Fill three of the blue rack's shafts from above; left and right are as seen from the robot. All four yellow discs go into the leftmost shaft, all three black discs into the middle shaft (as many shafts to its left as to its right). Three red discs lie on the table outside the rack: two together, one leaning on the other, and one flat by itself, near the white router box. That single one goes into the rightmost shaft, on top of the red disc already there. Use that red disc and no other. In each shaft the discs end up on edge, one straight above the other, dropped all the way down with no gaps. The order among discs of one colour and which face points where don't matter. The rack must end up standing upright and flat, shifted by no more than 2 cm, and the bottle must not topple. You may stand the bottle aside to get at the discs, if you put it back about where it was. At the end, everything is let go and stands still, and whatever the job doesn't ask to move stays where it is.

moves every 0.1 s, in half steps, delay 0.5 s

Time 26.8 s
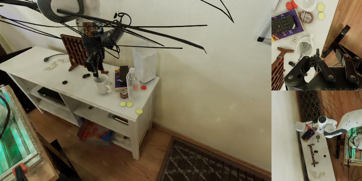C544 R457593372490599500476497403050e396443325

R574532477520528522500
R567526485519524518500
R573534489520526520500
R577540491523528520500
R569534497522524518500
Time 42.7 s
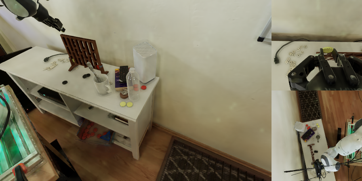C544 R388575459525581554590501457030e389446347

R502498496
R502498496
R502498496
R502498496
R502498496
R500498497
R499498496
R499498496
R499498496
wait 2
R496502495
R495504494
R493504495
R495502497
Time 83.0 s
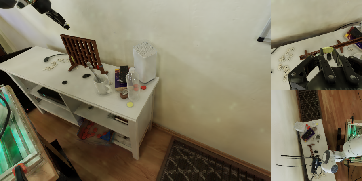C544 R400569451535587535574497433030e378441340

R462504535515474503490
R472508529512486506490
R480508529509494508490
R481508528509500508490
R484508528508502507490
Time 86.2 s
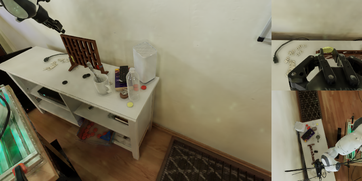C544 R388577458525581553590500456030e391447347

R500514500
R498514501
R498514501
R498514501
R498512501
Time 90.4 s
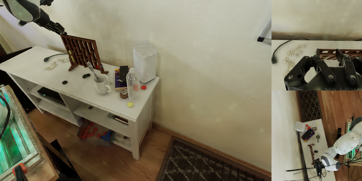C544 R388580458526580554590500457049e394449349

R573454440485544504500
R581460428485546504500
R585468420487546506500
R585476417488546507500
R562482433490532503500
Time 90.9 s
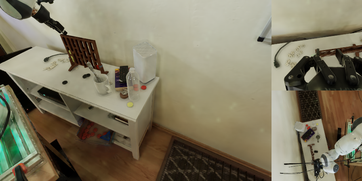C544 R390578458528585544581504442049e392447347

R561486432490530503500
R560490427491534505500
R550490438492526503500
R556492433494528505500
R561496426493532508500
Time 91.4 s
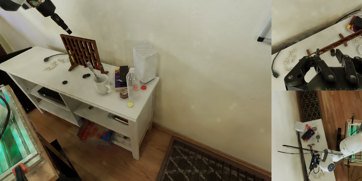C544 R404574448531591528559505420049e384443342

R553496435494528505500
R560500430495530507500
R562502423495532509500
R554502429496528508500
R557504424496528508500
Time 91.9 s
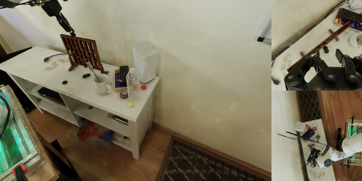C544 R413575439528594518541505409049e380441339

R558506419497530510500
R550506425497526510500
R552508421497528510500
R551510416499530511500
R548510422500528510500
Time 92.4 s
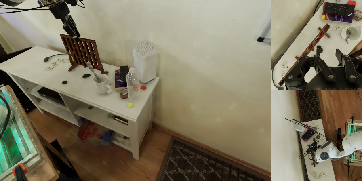C544 R423577429522597510520506402049e379440337

R550512418501528512500
R548516416501530512500
R543514423503526510500
R542520421504528512500
R542524421506530513500
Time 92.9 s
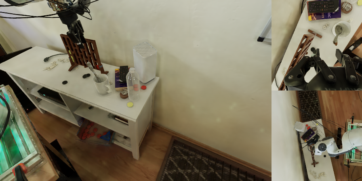C544 R431581417514599506500506400049e381440335

R540524428507526512500
R543528428510528513500
R544532427511530514500
R540528435511526511500
R542532434513528513500
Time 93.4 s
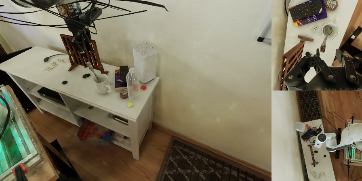C544 R439585403505600504479505402049e383441333

R544534433513532513500
R541528442511528511500
R545532441513530510500
R551534442517532512500
R547528456515526509500
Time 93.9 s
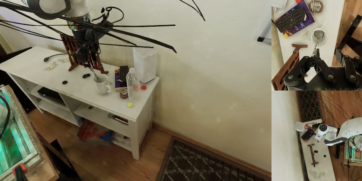C544 R446592390495600508459505409049e390442331

R555532454516530510500
R561536454519534511500
R551526468516526508500
R558532467517530509500
R561536467520534510500
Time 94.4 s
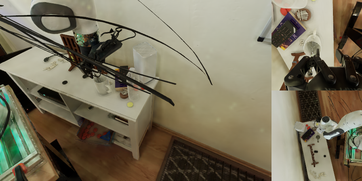C544 R451599377487598515440504420049e399445327

R569540471521540511500
R576544471524544511500
R581546477526546510500
R583546486526546510500
R586546496526546507500
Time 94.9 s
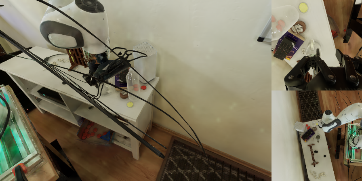C544 R457606369482595525425503434049e409450320

R587546503528546506500
R587544513528548503500
R587542520528548501500
R587542526528548501500
R585540527527548499500
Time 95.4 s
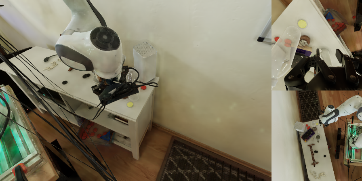C544 R467615363482589541409501459049e421460309

R570526521522536495500
R563524519519532492500
R555520515517528492500
R552516515515528493500
R549512510514524492500
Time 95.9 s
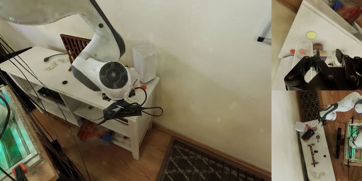C544 R477626365491582557401498487049e431475298

R545504505511518491500
R538500500507512489500
R535498496504508489500
R533496494503506490500
R532496492501504492500
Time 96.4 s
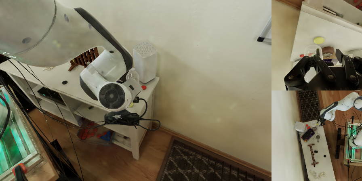C544 R483634369501576565400496506049e435489288

R532498492500504490500
R531496491500504490500
R530492489500502490500
R527486489500502490500
R529484488498502491500
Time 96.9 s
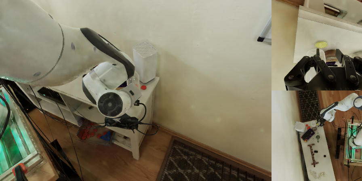C544 R484638370504573568401495511049e436497284

R527482486498502491500
R527480486498502491500
R523480490498502491500
R514482492
R506488495
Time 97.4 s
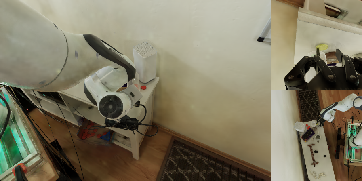C544 R485640371505573569401495512049e437500283

R498494497
R493496498
R493498498
R492496499
R494498499
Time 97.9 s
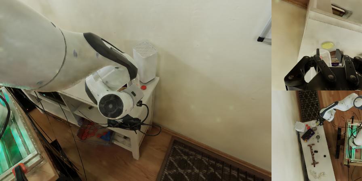C544 R488638369509573568401500513049e436500283

R494498499
hold
hold
hold
R500508500
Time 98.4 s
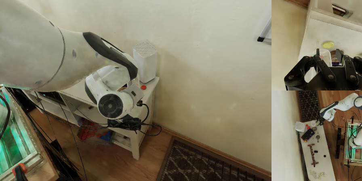C544 R489638369509573568401500513049e436499282

R502514499
R502514499
R502518499
R500524500
R500528500
R500532500
R503530500
R504526502
R507522502
R508522501
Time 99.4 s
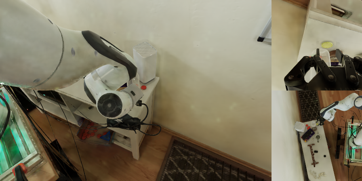C544 R488638369509573568401500513049e436499282

R508520501
R508520501
R508520501
R507516502
R505512503
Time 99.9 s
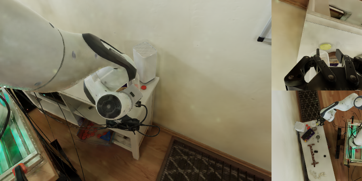C544 R487639368508573567401499513049e436500282

R504506505
R502500503
hold
hold
hold
R498498497
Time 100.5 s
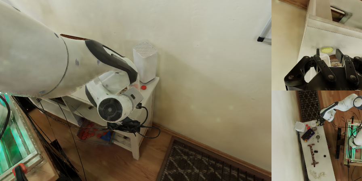C544 R488642368509573568401500513049e437502282

R498498497
R498498497
R498498497
R498498497
R498498497
R498498497
R498498497
R498498497
R498498497
R498498497
R498498497501500502460
R498498497501500502460
R498498497500500500460
R497498500501500502465
R497498502501500502470
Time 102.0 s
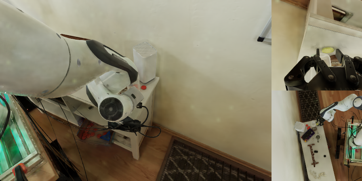C544 R488642369509573568401500513049e437503282

R497498502501500502470
R497498502501500502470
R497498502
R497498502
R497498502
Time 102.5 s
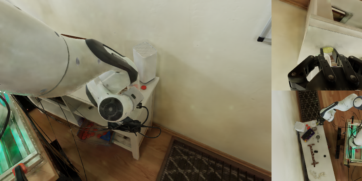C544 R488641368509573568401500513030e437502282

R497498502
R497498502
R497498502
R497498502
R497498502
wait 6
R500486497499496498490
R499472496496492498490
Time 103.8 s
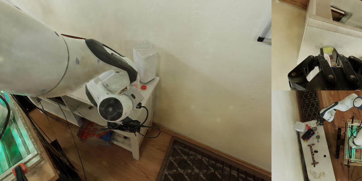C544 R488641369508573568401499513030e437502282

R490448490492482499490
R480430485488474497490
R465416482481464495490
R452408482474458493490
R441408483470454491490
R435412485469452489490
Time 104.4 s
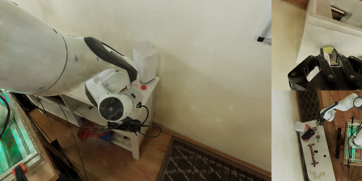C544 R487640368507573568401500511030e436499283

R433418489470452488490
R433422492472452487490
R433428499473452485490
R435430505474454483490
R437432514475454481490
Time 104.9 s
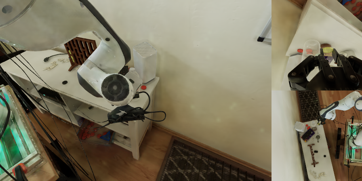C544 R481626366495579561401503487030e432480292

R439432523477452480490
R441432531478452479490
R444432542480452478490
R445432553481452476490
R446430563483452475490
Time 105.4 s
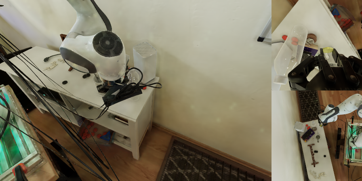C544 R470613367485588544410506457030e421460307

R446430573483452475490
R446430581485452474490
R450436582485454474490
R455440582487458474490
R465452568491466479490
